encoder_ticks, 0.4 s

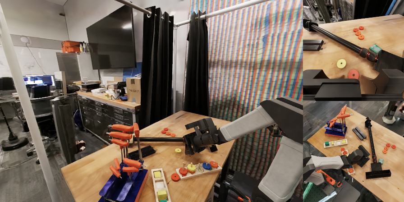R joints -23 82 36 9 -7 -5, 343 -125 15, 77 -19 -60, -25 -97 0, 57. Camera 62 454 470, 69 -68 -24, -71 -71 -2
1791,2985,2458,2151,1971,1991,57

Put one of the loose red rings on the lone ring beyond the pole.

1803,2989,2456,2166,1991,2004,57
